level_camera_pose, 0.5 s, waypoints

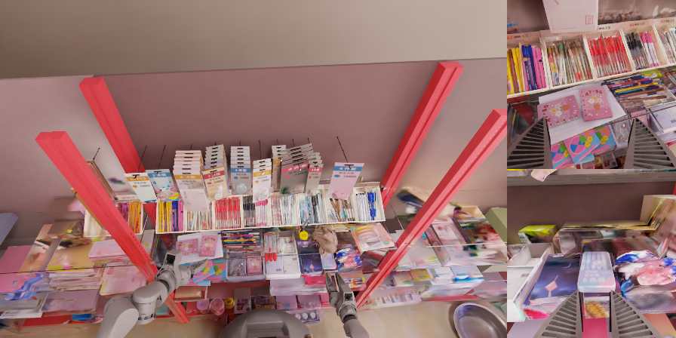R 356 1321 531, -4 42 91, 100 1 4, 39. L -278 1044 498, 16 67 72, 98 0 -22, 118. Camera 1421, -2 72 69, 100 2 0
R589830383496542591600501504039 L431761374516567572598500478118

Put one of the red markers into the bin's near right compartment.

R569811371490541590599500511034 L431761374516567572598500478119
